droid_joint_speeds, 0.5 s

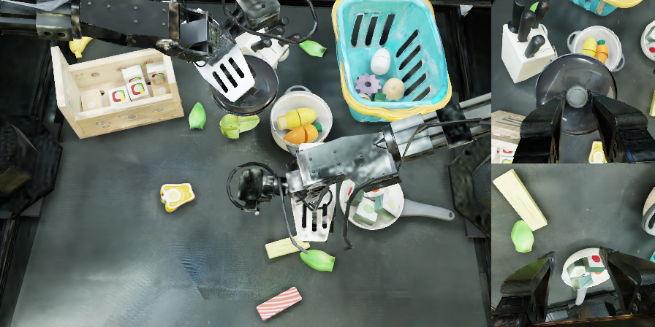R joints 11 15 11 -4 74 16, -63 -111 71, 10 -17 -98, 99 -2 10, 54. L joints 9 1 12 15 50 -34, 109 28 186, 27 -42 -87, -82 -57 2, 27. Camera -298 15 826, 37 0 -93, 4 -100 2

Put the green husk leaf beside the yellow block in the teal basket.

[0.27, -0.05, 0.14, 0.05, -0.33, 0.60, 0.11, -0.08, 0.16, 0.14, 0.09, -0.27, -0.14, 1.00]
